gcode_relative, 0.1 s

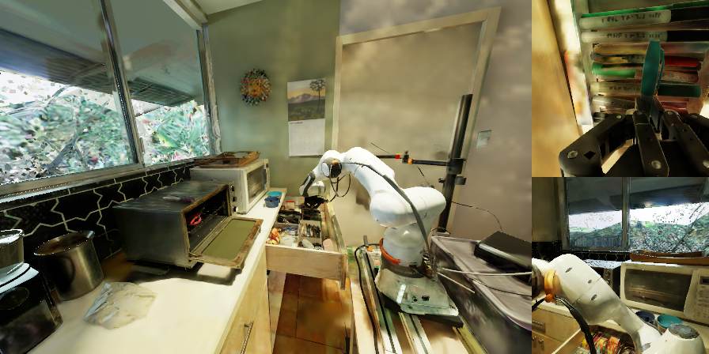R 377 -685 -125, 3 -25 -97, 99 12 0, 14. Camera 239 658 480, 36 -91 -23, -93 -36 -5

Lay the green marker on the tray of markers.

G91 G1 X0.3 Y-0.1 Z0.1 A0.0 B0.0 C0.0 S0.0
